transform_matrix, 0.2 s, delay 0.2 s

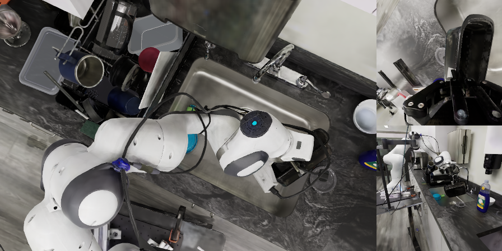R 452 -416 175, -7 -56 -82, 64 61 -47, 8. Camera 307 -116 1304, 14 4 -99, 28 -96 0
matrix: -0.765 0.640 -0.073 0.452 0.561 0.608 -0.562 -0.416 -0.315 -0.471 -0.824 0.175; gripper: 0.008

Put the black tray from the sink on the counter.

matrix: -0.460 0.887 0.047 0.403 0.775 0.427 -0.466 -0.459 -0.433 -0.178 -0.884 0.198; gripper: 0.000
